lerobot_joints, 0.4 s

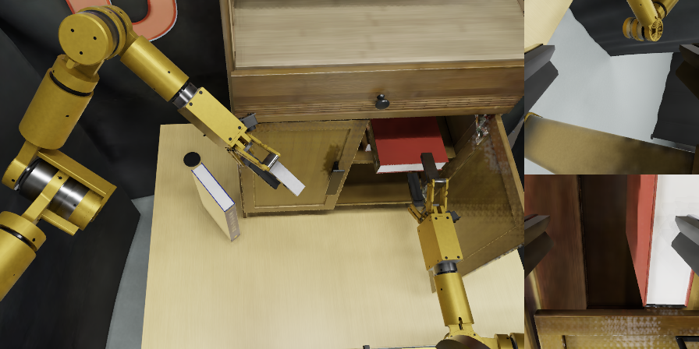R joints -102 51 27 -112 93 -83 17, 429 -362 459, 100 2 0, 0 0 -100, 79. L joints 12 96 -58 -62 -88 97 -32, 312 -59 609, -44 -70 -57, -51 -33 79, 79. Camera 6 -2 1251, 46 -2 -89, -4 -100 0
{"right_j1.pos": -101.8, "right_j2.pos": 51.0, "right_j3.pos": 26.8, "right_j4.pos": -112.5, "right_j5.pos": 93.1, "right_j6.pos": -82.7, "right_j7.pos": 16.7, "right_grip.pos": 86, "left_j1.pos": 11.5, "left_j2.pos": 96.4, "left_j3.pos": -58.5, "left_j4.pos": -61.8, "left_j5.pos": -88.3, "left_j6.pos": 96.7, "left_j7.pos": -32.0, "left_grip.pos": 86}

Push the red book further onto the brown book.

{"right_j1.pos": -94.2, "right_j2.pos": 49.3, "right_j3.pos": 33.5, "right_j4.pos": -109.6, "right_j5.pos": 103.3, "right_j6.pos": -73.7, "right_j7.pos": 16.6, "right_grip.pos": 88, "left_j1.pos": 11.6, "left_j2.pos": 96.5, "left_j3.pos": -58.3, "left_j4.pos": -61.9, "left_j5.pos": -88.3, "left_j6.pos": 96.9, "left_j7.pos": -32.0, "left_grip.pos": 87}
